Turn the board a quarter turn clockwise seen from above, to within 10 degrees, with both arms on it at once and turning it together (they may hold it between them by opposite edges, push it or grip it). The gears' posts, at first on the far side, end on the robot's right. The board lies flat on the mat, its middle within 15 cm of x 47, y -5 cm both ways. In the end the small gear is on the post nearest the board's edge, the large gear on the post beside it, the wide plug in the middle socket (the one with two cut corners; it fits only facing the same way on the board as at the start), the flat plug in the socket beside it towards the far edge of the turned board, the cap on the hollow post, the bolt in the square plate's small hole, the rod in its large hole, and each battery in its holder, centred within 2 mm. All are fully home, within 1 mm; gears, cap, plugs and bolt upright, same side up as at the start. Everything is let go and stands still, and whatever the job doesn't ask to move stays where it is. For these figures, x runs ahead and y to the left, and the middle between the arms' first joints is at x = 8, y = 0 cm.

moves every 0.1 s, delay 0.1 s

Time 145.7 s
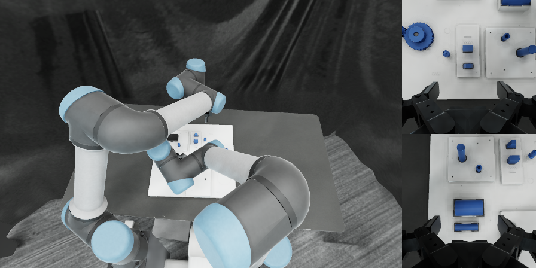C558 R466739370502594534600500495084 L494739419499597474400500504085

hold
hold
hold
hold
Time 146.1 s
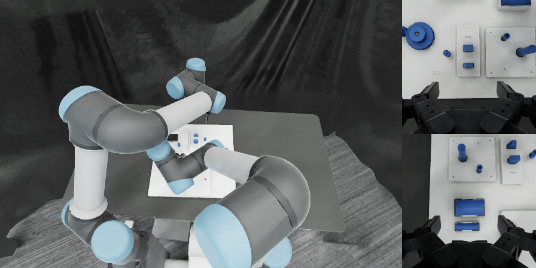C558 R466739370502594534600500495084 L494739419499597474400500504085

hold
hold
hold
hold
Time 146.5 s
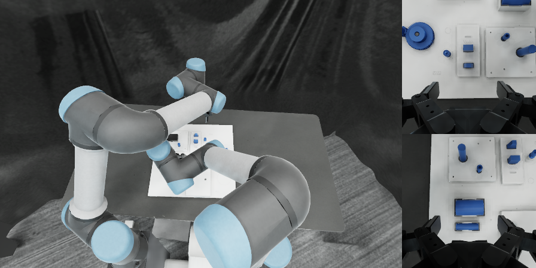C558 R466739370502594534600500495084 L494739419499597474400500504085

hold
hold
hold
hold
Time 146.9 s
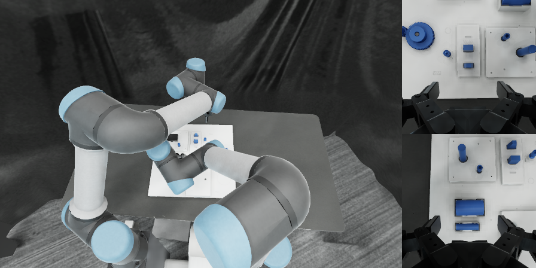C558 R466739370502594534600500495084 L494739419499597474400500504085

done
